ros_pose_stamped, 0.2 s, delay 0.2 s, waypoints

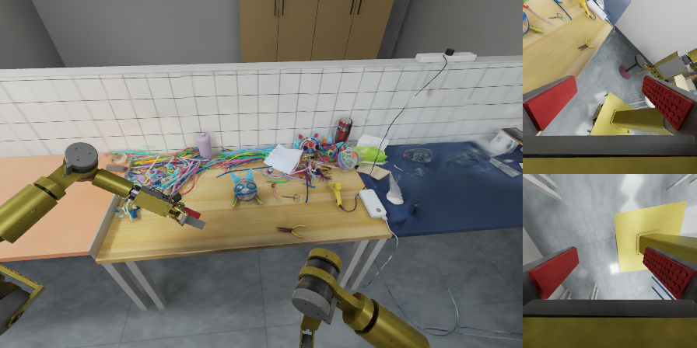R 296 -128 93, -1 -1 -100, -99 15 0, 83. L 533 176 255, -4 -81 -59, -76 -36 54, 83. Base. Camera 63 0 883, 74 -1 -67, -1 -100 1
right_pose: {position: {x: 0.2962, y: -0.1283, z: 0.0932}, orientation: {x: 0.651, y: -0.759, z: 0.001, w: 0.005}}
right_gripper: {position: 0.0830}
left_pose: {position: {x: 0.5331, y: 0.1756, z: 0.2553}, orientation: {x: 0.805, y: -0.383, z: 0.175, w: 0.419}}
left_gripper: {position: 0.0830}
base: {forward: 0.0000, left: 0.0000, turn_left: 0.000}

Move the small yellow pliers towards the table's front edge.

right_pose: {position: {x: 0.2971, y: -0.1292, z: 0.0924}, orientation: {x: 0.651, y: -0.759, z: 0.001, w: 0.005}}
left_pose: {position: {x: 0.5332, y: 0.1755, z: 0.2554}, orientation: {x: 0.804, y: -0.384, z: 0.178, w: 0.418}}
base: {forward: 0.0190, left: -0.0014, turn_left: 0.000}
